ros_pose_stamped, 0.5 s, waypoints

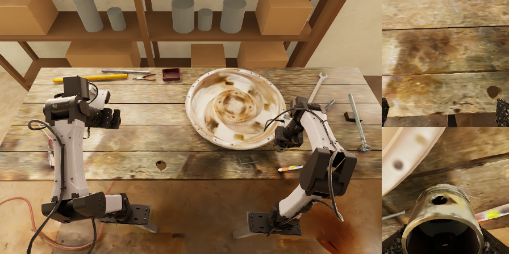R 310 -353 113, -3 0 -100, -15 -99 0, 54. L 273 359 297, 44 0 -90, 1 -100 0, 94. Camera -114 27 930, 51 3 -86, 6 -100 0
right_pose: {position: {x: 0.3102, y: -0.3535, z: 0.1125}, orientation: {x: 0.997, y: -0.077, z: -0.013, w: 0.001}}
right_gripper: {position: 0.0545}
left_pose: {position: {x: 0.2732, y: 0.3588, z: 0.2973}, orientation: {x: -0.974, y: -0.004, z: -0.226, w: 0.000}}
left_gripper: {position: 0.0940}

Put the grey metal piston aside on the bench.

right_pose: {position: {x: 0.3386, y: -0.4325, z: 0.0862}, orientation: {x: 0.998, y: -0.068, z: 0.000, w: -0.001}}
right_gripper: {position: 0.0137}
